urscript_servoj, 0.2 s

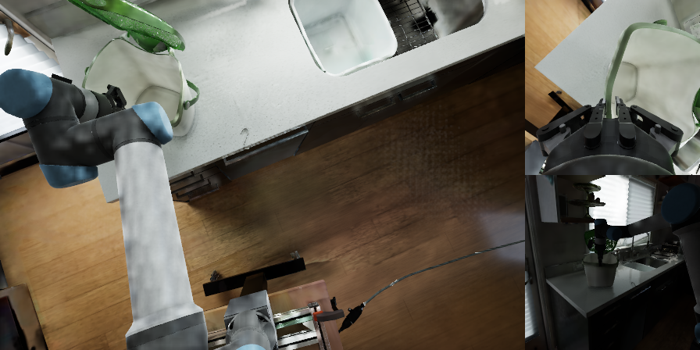R joints -175 -65 82 -117 -97 -52, 683 158 221, 18 -11 -98, 81 -55 21, 16. Camera 360 -129 919, 12 -3 -99, -25 -97 0
servoj([-3.0622, -1.1348, 1.4305, -2.0335, -1.6969, -0.9106])
rq_move(208)

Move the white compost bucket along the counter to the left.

servoj([-3.0633, -1.1221, 1.4477, -2.0609, -1.6963, -0.9110])
rq_move(255)
